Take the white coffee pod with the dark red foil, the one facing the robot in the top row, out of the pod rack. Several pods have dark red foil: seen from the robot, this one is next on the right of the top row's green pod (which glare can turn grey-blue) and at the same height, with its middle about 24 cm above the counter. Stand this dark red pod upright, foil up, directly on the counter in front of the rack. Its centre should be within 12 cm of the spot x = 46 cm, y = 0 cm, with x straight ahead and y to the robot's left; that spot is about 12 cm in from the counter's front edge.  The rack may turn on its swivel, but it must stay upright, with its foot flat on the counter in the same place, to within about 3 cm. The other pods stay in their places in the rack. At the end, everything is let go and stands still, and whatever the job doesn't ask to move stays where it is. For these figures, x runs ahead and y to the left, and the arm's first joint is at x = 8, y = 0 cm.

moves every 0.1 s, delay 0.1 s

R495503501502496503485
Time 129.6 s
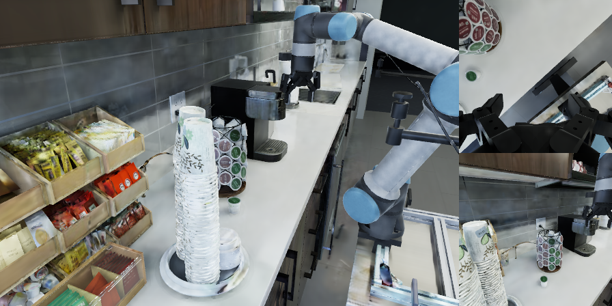C523 R554573537500600502592499539085

R490507503505493507485
R486509504507490509485
R483512504508488511490
R481513505509486512494
R481514504508486512500
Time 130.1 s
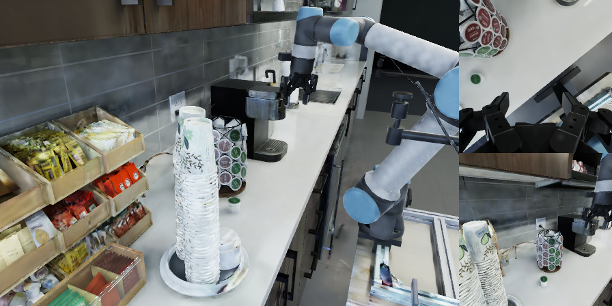C523 R551575538492599507589503546070

R480515504509486513500
R480515504509485513500
R480515504509486512500
R480515505509486513500
R480515505509486513500
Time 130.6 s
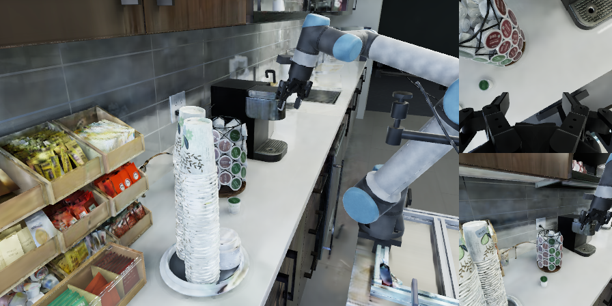C523 R545578539478596514580510559070

R481514505509486512500
R481514505509486512500
R481514505509486513500
R481514505509486512500
R481515505509486513500
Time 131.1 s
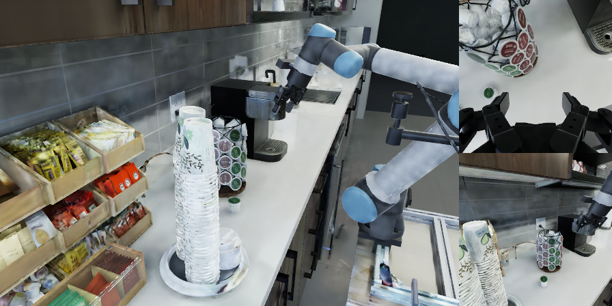C523 R539582541462591519569514571070

R480515505509485513500
R481515505509486512500
R481515505509486513500
R481515505509486513500
R481514504509486513500
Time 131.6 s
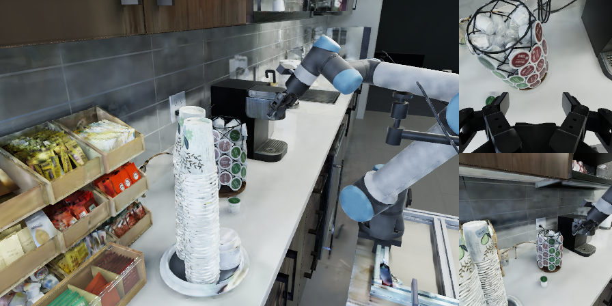C523 R533586542448583521555515582070

R481514504509486513500
R481514504509486513500
R481514504509486512500
R482514504509486512500
R483514504508487511500
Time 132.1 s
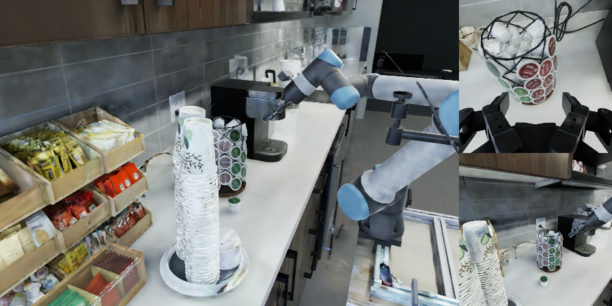C523 R526589544433571519539512591070

R484514504508488510500
R486513504507489509500
R487512503506490509500
R488511503505491508500
R489510503505492507500
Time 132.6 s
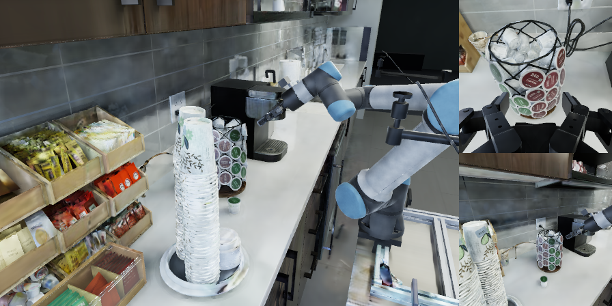C523 R521592545423562516527508596070

R490510502504493507500
R491509502504493506500
R492509502503494505500
R494508502503495504500
R494507501502496504500
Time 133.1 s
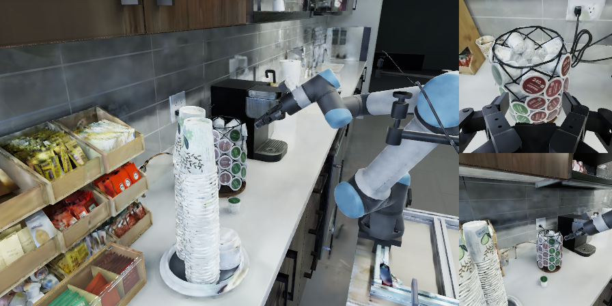C523 R519594546419557513520505598070

R495507501502496504500
R495506501502496503500
R496506501502496503500
R496506501502497503500
R496506501501497502500
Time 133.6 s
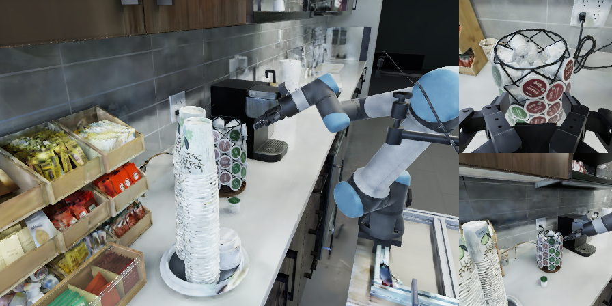C523 R517595546416553511515503599070

R497506501501497502500
R497506501501497502500
R497506501501497502500
R497505501501498502500
R497505501501498502500
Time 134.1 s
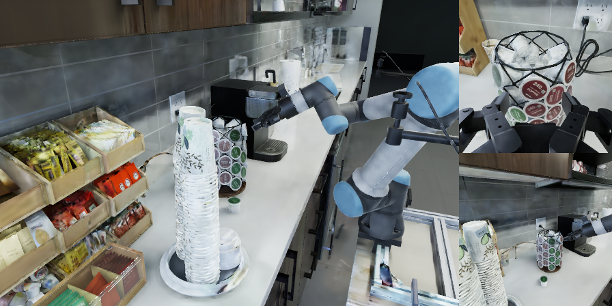C523 R516596546414551509512502599070

R497505501501498502500
R497505501501498502500
R497505500501497502500
R497505500501497502500
R498505500
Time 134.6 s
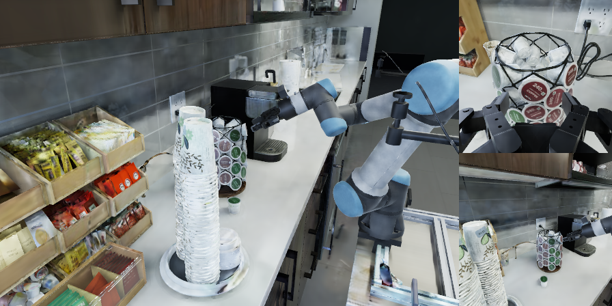C523 R515596547413549508510500600070

R499505500
R500504500
R500504500
R501503500
R501502500
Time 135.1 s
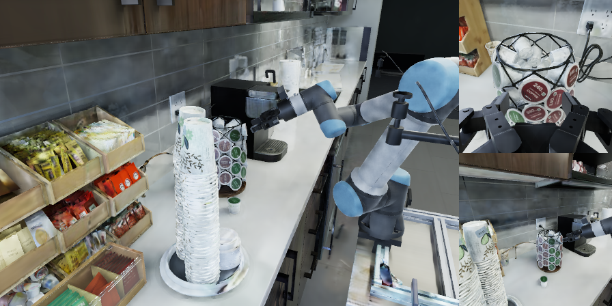C523 R514597547412547507508500600070

hold
hold
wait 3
R497500500
R495501500
R493502500
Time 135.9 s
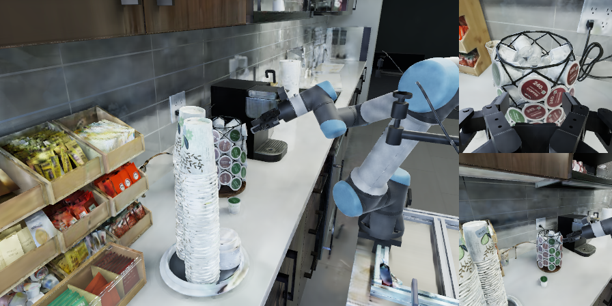C523 R514598547412548507508500600070

R492502500
R492502500
R492502500
R492502500
R493501500
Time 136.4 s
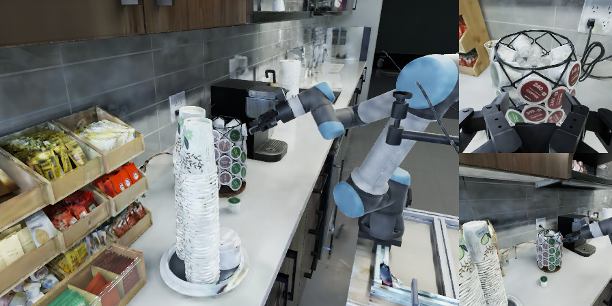C523 R513599547412548507508500600070

R493501500
R494500500
R494500499
R494500499
R495500499
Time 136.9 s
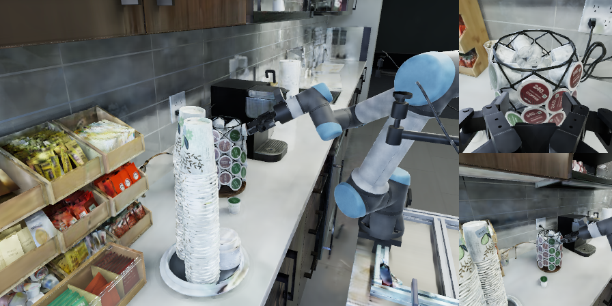C523 R511600547412548507508500600070

R495500500
R495500500
R495500500
R495500500
R495501500
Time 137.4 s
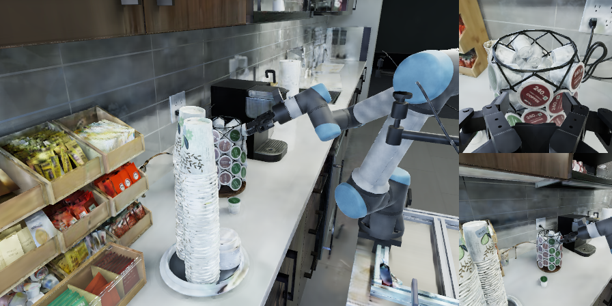C523 R510600547412548507508500600070

R494501500
R495500499
R496500499
R497499499
R498499500
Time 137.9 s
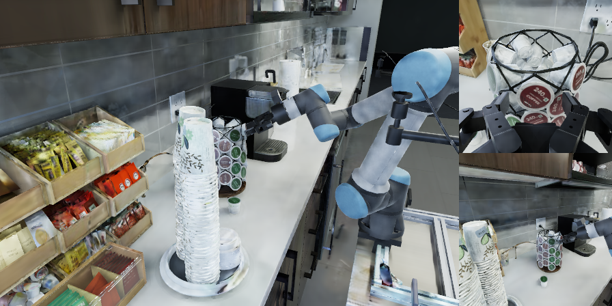C523 R509601547412548507508500600070

R498498500
R498498500
R499498500
hold
hold
hold
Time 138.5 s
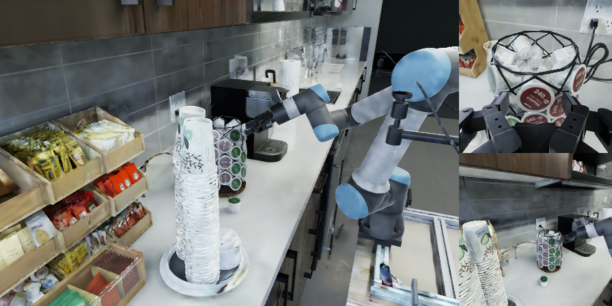C523 R508600547412548507508500600070

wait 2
R500501500500499500464
R500501500500499500464
R500501500500500500464
hold
R500501501500500500475
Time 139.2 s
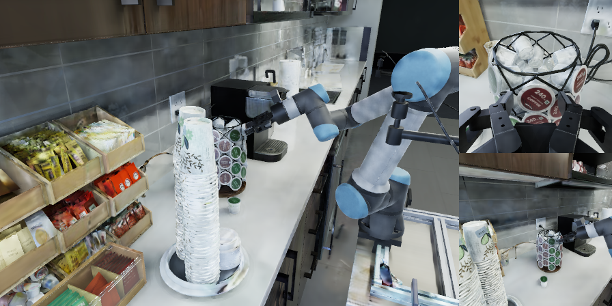C523 R508600546412547506507500600052

R500500501500500500490
R500500500500500500490
R500500500500500500490
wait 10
R503500500
R506499499
R511498499
R514497499
R518497498
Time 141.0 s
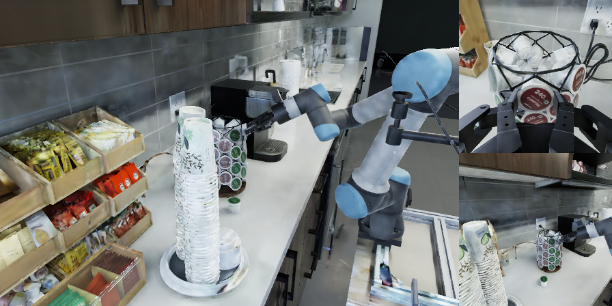C523 R509600546412547507507500600044

R521496498
R519497498
R520497498
R521497498499500499490
R522497497
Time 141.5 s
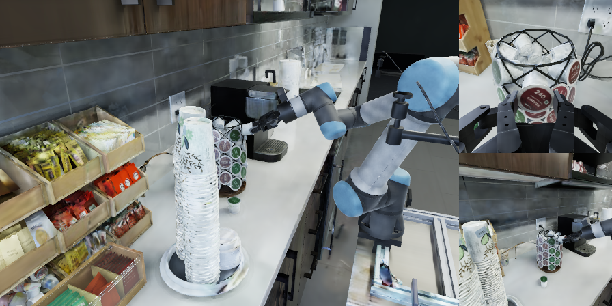C523 R516599546412548507507500600044

R520497498499500498490
R521499497499500494490
R521501497499500491490
R523502497499500487490
R524502498500500486490
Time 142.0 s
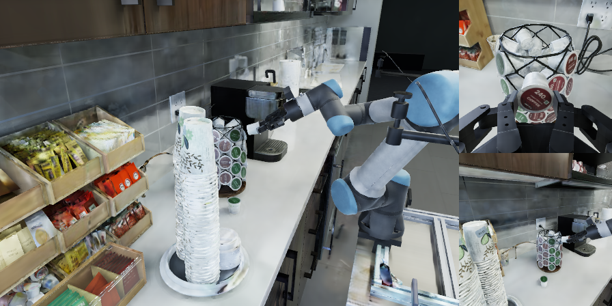C523 R521598546414551506508501600044

R523506498500500484490
R523509498500500484490
R522512498499500483490
R521514498499500483490
R519516498499499483490
